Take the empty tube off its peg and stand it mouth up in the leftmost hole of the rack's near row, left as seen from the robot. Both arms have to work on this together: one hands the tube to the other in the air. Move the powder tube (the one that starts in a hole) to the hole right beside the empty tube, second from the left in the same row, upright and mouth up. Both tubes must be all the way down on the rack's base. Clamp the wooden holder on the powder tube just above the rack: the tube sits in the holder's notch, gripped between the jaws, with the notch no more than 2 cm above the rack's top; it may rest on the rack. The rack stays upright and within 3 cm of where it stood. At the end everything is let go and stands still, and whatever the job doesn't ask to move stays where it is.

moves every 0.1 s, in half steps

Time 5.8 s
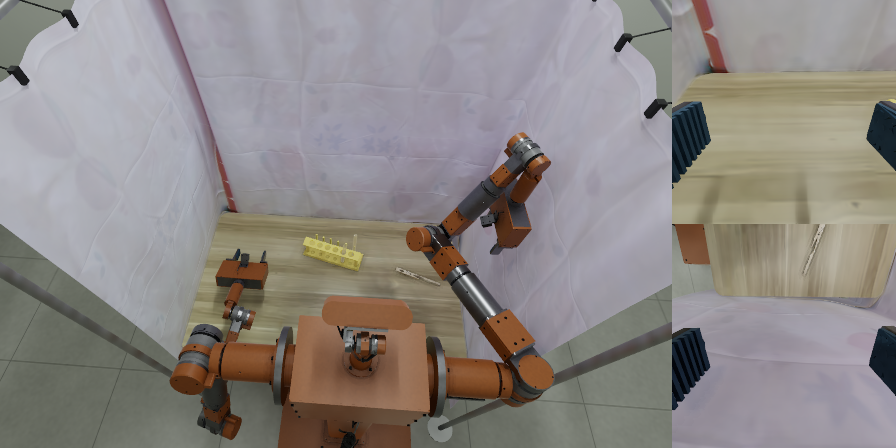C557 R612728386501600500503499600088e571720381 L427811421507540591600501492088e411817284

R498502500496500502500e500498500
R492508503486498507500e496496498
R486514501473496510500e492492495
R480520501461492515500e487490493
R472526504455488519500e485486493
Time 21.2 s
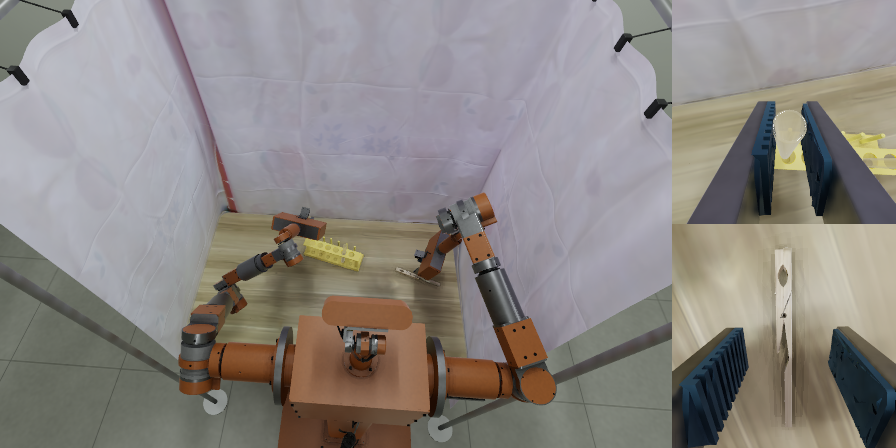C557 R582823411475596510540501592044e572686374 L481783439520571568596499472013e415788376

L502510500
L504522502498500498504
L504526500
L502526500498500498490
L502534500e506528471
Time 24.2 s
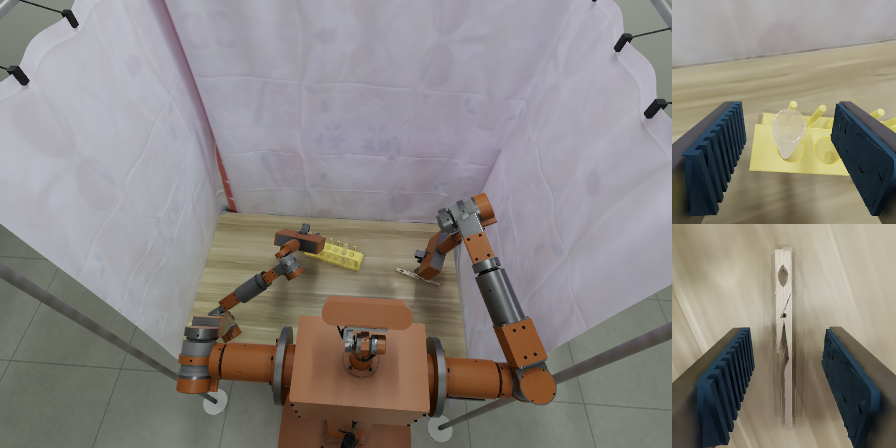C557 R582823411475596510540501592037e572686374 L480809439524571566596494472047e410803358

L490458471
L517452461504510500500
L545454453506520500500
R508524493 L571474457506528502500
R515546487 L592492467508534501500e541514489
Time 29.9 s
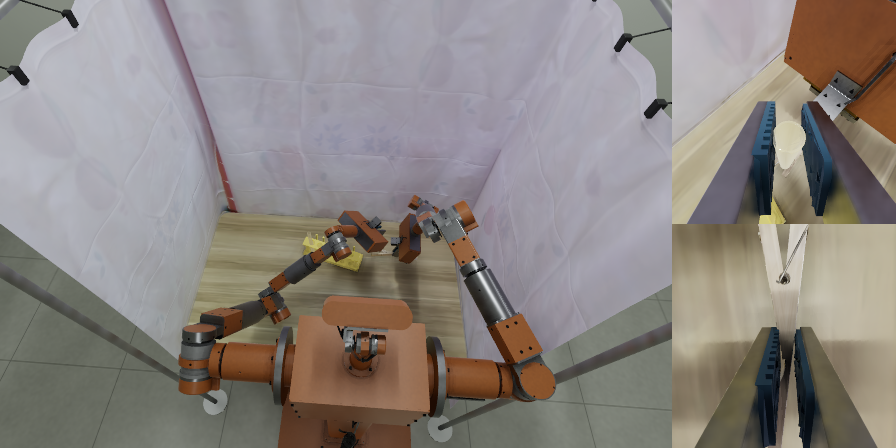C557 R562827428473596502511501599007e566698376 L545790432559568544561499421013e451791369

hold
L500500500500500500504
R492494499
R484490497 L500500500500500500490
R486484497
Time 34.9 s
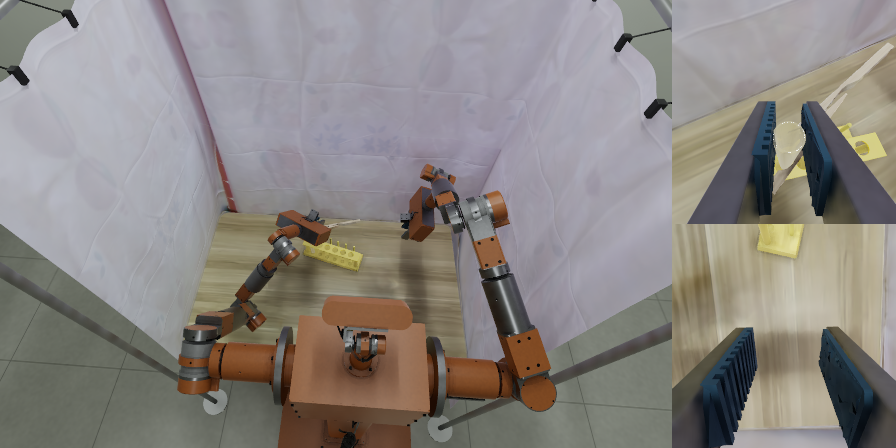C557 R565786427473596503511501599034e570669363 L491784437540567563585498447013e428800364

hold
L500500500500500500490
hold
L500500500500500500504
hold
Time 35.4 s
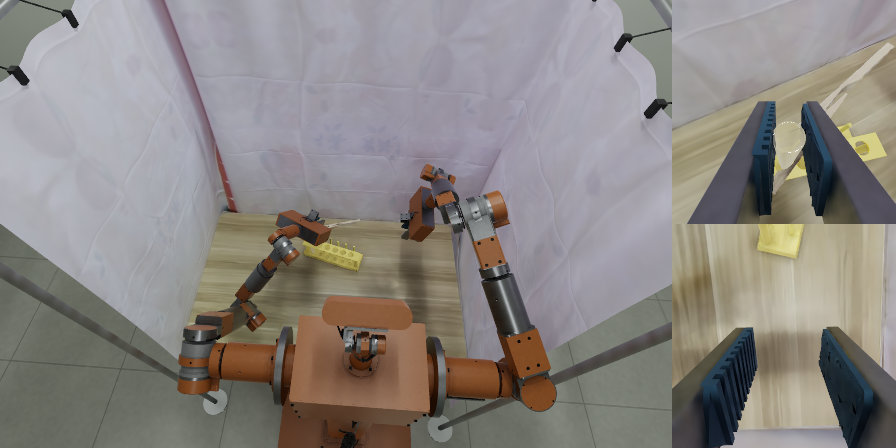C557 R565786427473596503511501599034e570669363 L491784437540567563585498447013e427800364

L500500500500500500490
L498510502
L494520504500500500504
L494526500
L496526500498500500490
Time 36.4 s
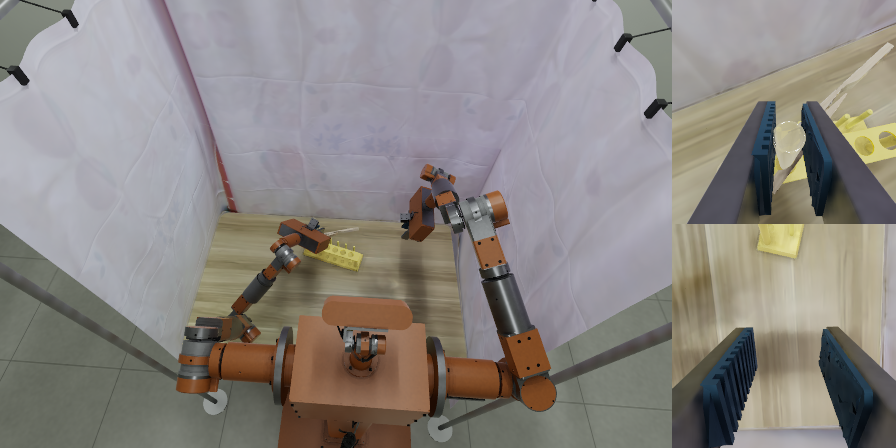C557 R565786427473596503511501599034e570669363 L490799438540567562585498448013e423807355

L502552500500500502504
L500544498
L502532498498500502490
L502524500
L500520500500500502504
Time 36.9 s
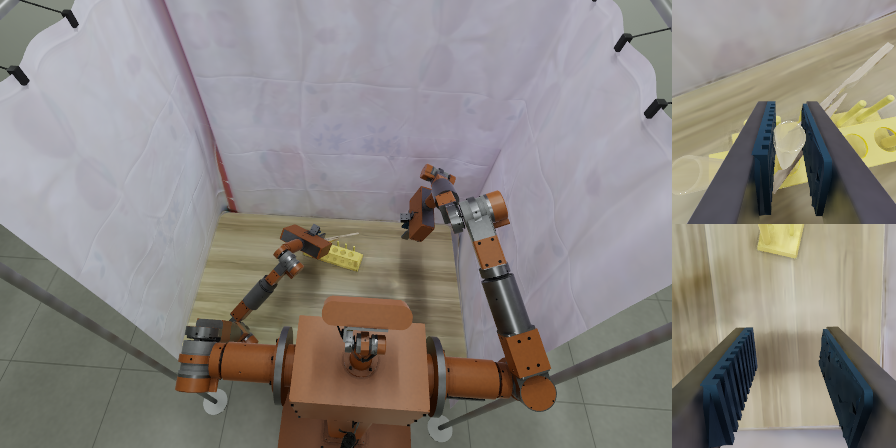C557 R565786427473596503511501599034e570669363 L491808438539568562585498448013e421809350

L500512500
L500502500500502500490
L500500498
L500502500500500500504
hold
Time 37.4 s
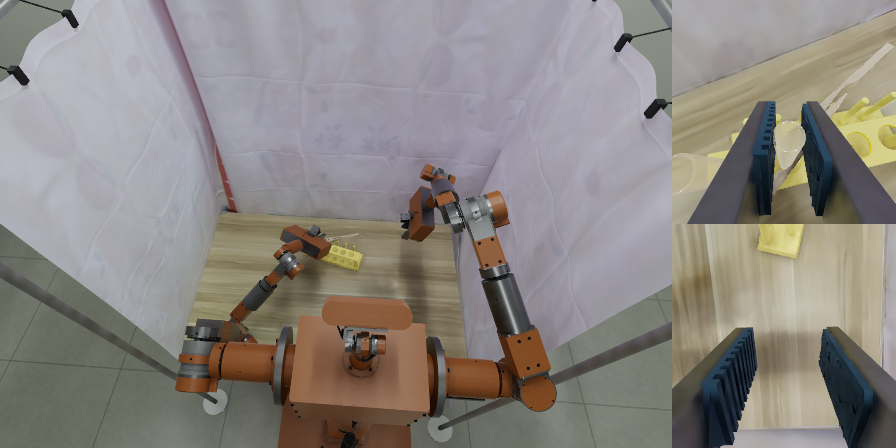C557 R565786427473596503511501599034e570669363 L491809438539568563585499447013e421810349

L500500500500500502490
L500500500500500500514
L500500500500500500514
L500502500500500500508
hold
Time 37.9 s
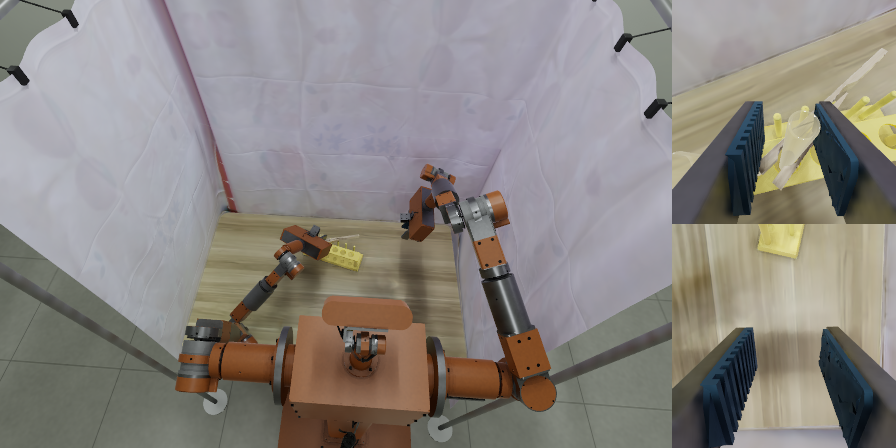C557 R565786427473596503511501599034e570669363 L491809438539568562585499447026e421810349

hold
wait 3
L495480490
L489460483
L478448472
L467440460
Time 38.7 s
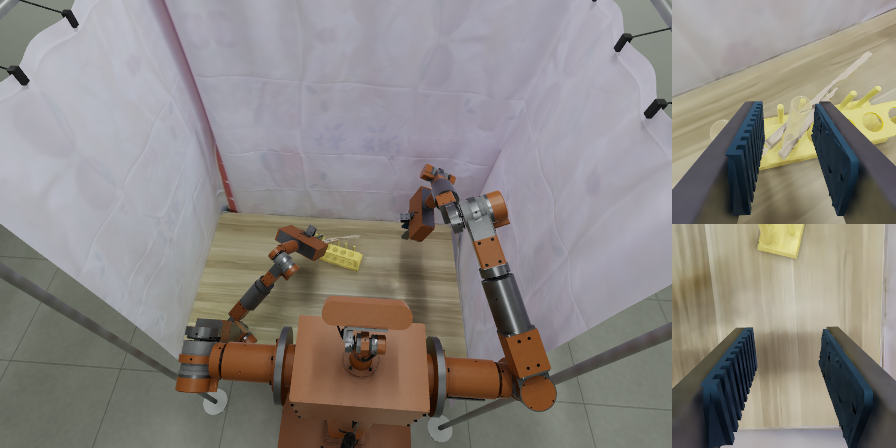C557 R565786427473596503511501599034e570669363 L488803434538569562585500448026e420809350

L450460452
L438480446
L438490446
L442492452
L455494461
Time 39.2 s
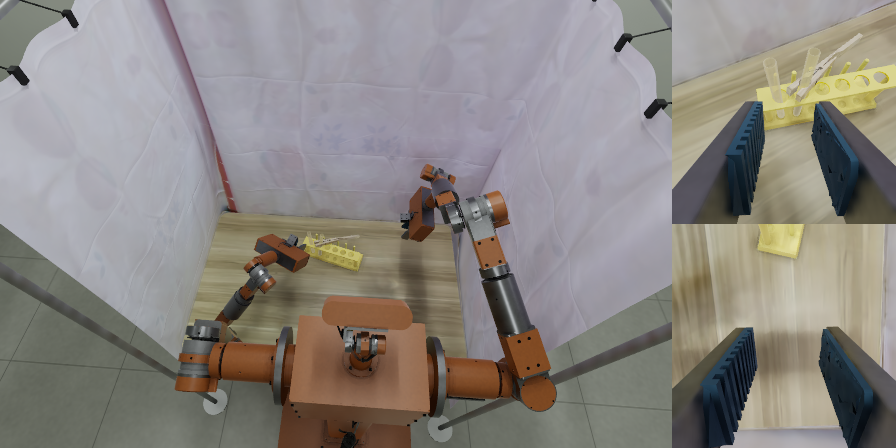C557 R565786427473596503511501599034e570669363 L472795419539568562585500447026e411810345

L466494468
L483498483
L496500498
hold
hold
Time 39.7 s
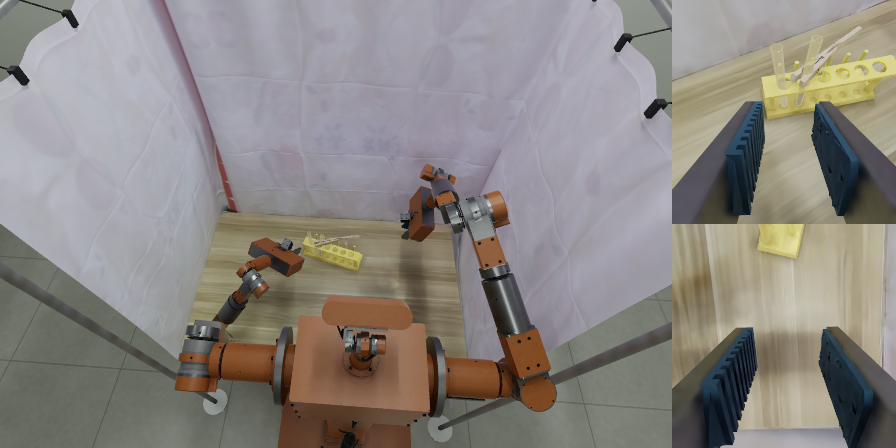C557 R565786427473596503511501599034e570669363 L469795416539568562585499447026e408811343

hold
hold
hold
hold
hold
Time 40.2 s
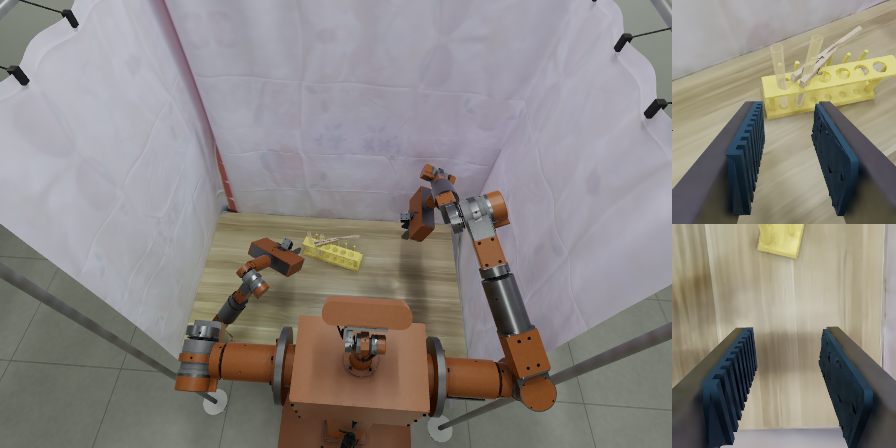C557 R565786427473596503511501599034e570669363 L468795416539568562585499447026e408811343

hold
hold
hold
hold
hold
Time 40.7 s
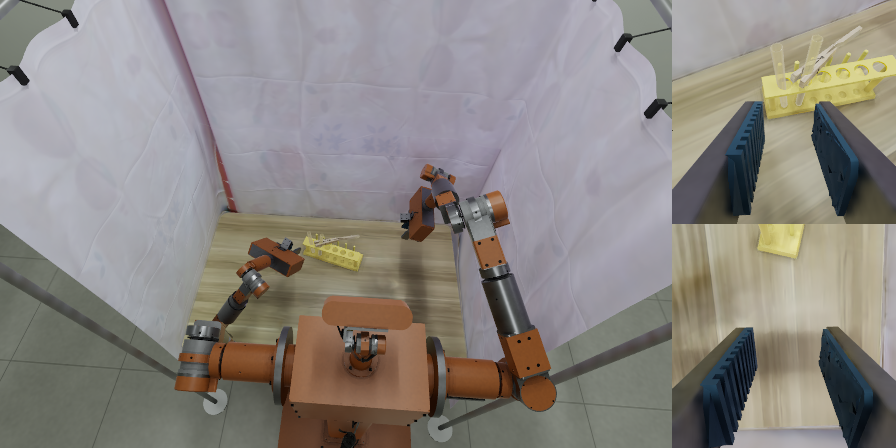C557 R565786427473596503511501599034e570669363 L468795416539568562585499447026e408811343

done
